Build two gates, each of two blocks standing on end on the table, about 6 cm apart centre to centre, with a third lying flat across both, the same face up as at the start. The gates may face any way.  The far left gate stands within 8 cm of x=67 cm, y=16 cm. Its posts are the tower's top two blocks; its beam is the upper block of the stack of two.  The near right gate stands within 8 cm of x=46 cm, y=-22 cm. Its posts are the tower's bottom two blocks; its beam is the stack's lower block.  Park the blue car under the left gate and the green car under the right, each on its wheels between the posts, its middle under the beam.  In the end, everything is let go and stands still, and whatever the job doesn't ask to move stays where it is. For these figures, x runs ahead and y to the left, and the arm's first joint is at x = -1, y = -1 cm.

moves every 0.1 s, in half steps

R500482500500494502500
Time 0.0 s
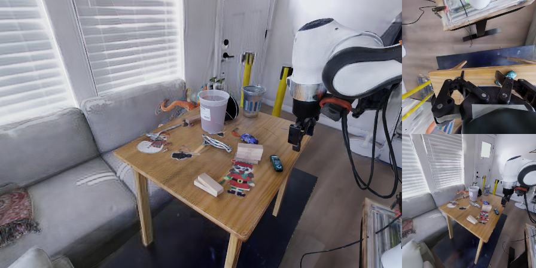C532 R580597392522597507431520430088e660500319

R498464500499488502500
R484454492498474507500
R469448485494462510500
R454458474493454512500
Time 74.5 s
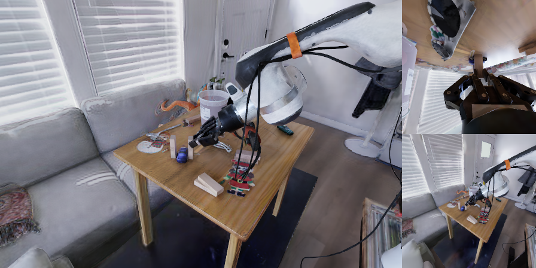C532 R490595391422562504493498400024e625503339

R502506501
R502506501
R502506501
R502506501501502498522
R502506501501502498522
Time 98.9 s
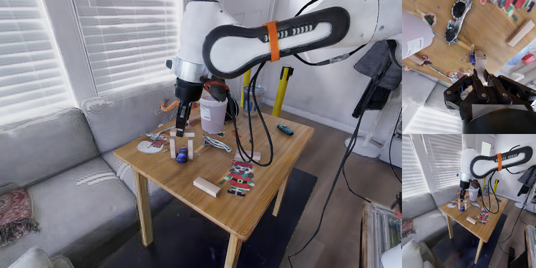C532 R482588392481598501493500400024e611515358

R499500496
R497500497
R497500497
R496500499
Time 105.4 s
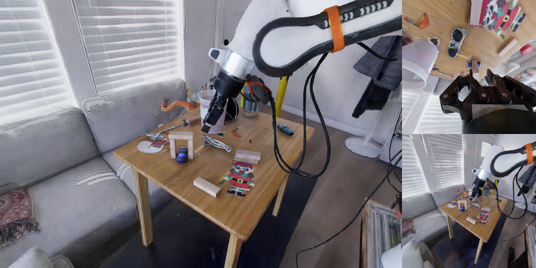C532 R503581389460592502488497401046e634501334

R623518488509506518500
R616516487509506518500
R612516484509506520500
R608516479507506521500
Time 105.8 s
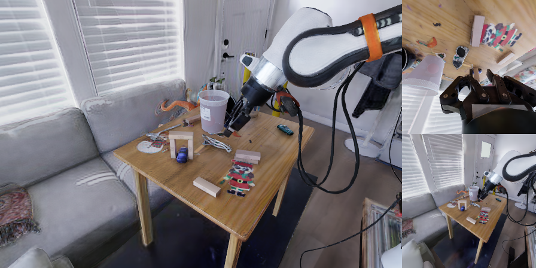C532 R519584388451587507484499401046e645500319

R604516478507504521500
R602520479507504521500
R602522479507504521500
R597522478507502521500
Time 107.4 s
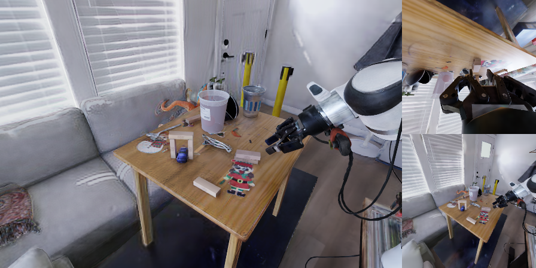C532 R548595384432572516477500403046e672505307

R480514503
R480506503
R478500501
R477496500
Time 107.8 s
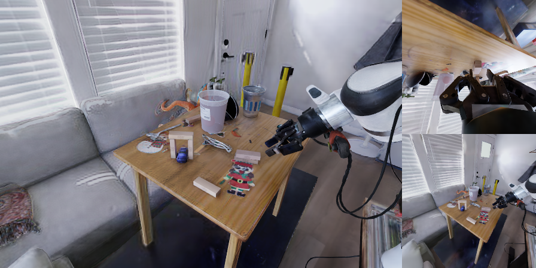C532 R549596385432572516477500403046e670504308

R477496500
R480498501
R486500501
R492502502
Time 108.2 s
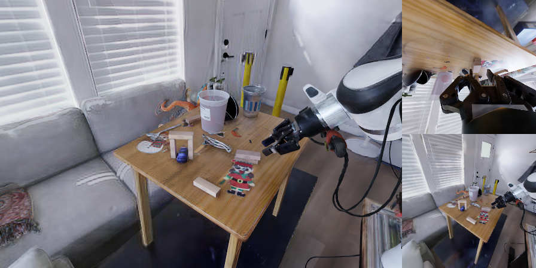C532 R546596385432572516478500402046e669503309

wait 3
R504498499
R504498499
R504498499
R504498499
R504498499
R504498499
R504498499
R504498499
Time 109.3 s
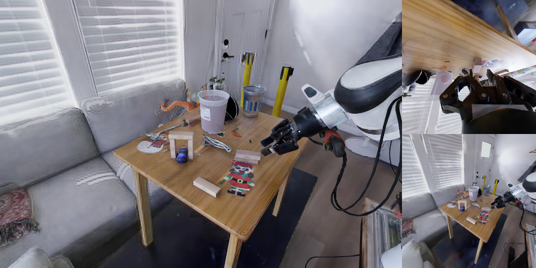C532 R545596385432572516478500402046e668503310

R504500499
R504502499
R504502499
R504502499
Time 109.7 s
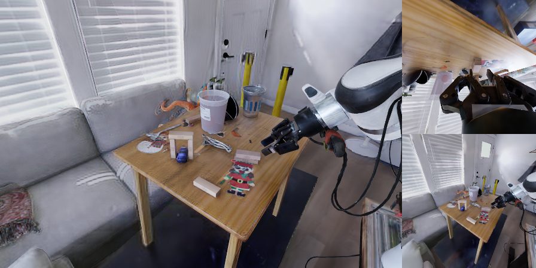C532 R546596385432571516478501402046e668503310

hold
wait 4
R488510503
R479520507500496500500
R479520507
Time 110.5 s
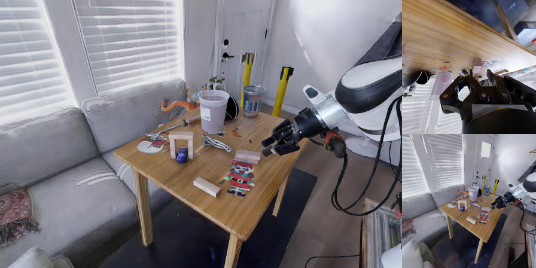C532 R546597385432571516478500402046e668503310

R471524509
R466524511
R464522513
R466522513
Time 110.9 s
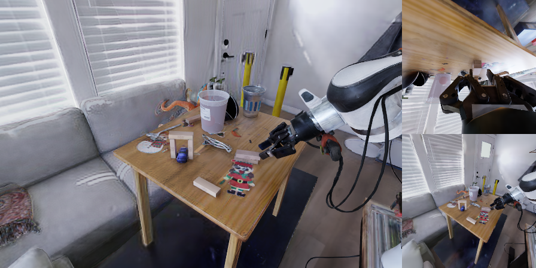C532 R544599385431571515479500402046e665501313

R468520514
R468520514
R470518514
R472518513
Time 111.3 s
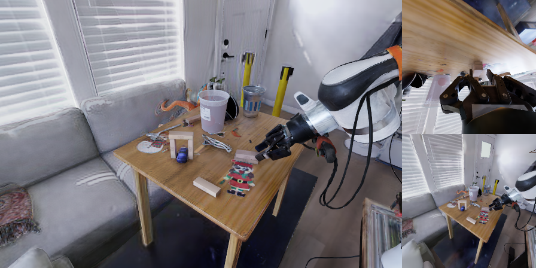C532 R542602385431571514480500402046e661500316

R476514512
R480510511
R484506510
R486504510
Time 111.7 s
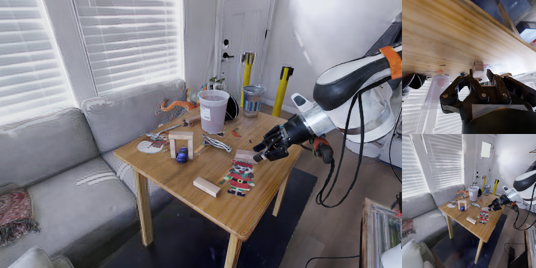C532 R540603385431571514480500402046e659500318

R485504508
R487504507
R487504507
R491506506
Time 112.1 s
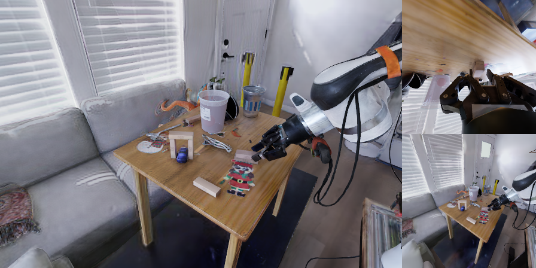C532 R539603386431571515480501402046e658500319

R495504505
hold
hold
R501496498
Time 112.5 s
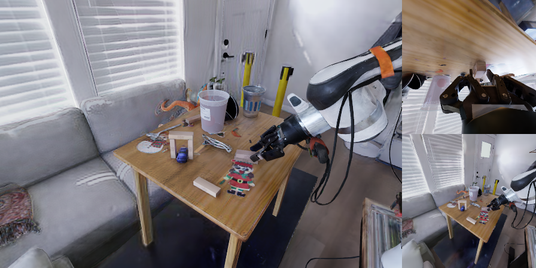C532 R539603387432572515480501402046e657499321

R503496497
R503496497
R503496497
R503496497
R503496497
R503496497
R503498497
R503500497
R503502497
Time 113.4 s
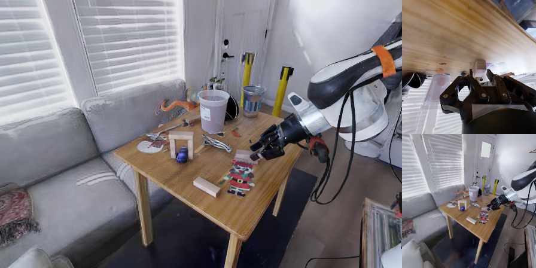C532 R538603387431571515480501402046e657499320

R503504497
R503504497
R501502498
hold
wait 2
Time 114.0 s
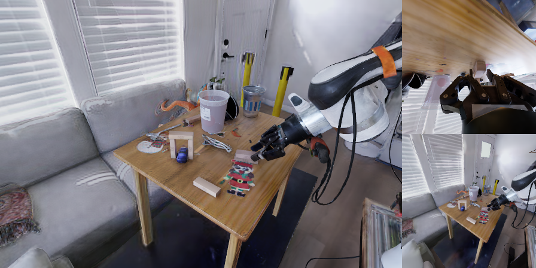C532 R539603387432571515480501402046e657499320

R500500498498500500460
R500500498498500500460
R500500498498500500460
R500500498498500500466
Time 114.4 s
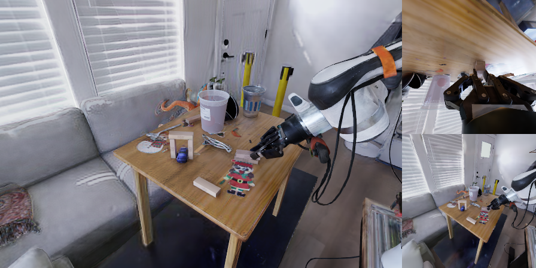C532 R539603387432571515480501402024e657499320

R500500498498500500475
R500500498498500500476
R500500498500500500476
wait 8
R503480503499496494490
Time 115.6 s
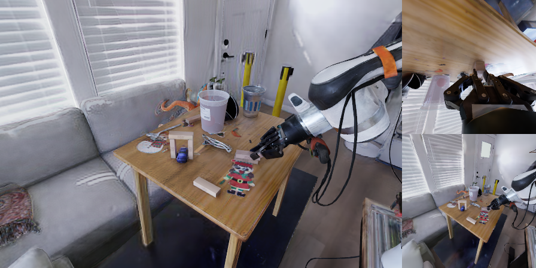C532 R539603386432572514480500402024e658500320

R503458505497494488490
R521448519496488474490
R541444533493486465490
R560452549493484454490
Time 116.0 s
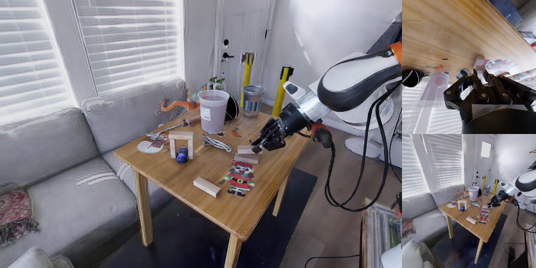C532 R541597388441580508487501401024e660500315

R567458562494484452490
R562464567496484450490
R559470570495482448490
R553476571497482447490
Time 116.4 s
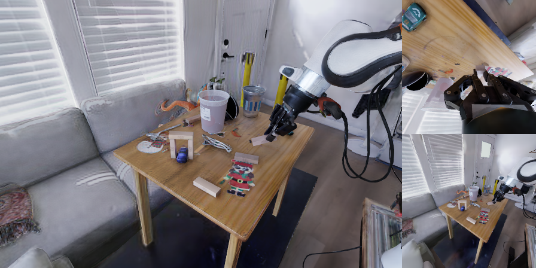C532 R553591395462592503497502400024e658501311

R549478574497480447490
R546482577497480447490
R545484580499480447490
R545484581499480447490
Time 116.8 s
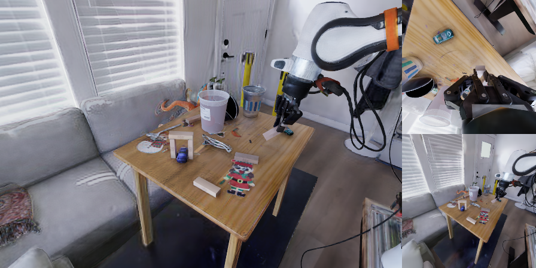C532 R563589404487599501508502400024e652500317

R545484581501480448490
R545484581501480448490
R547484581503480448490
R547486581506480449490
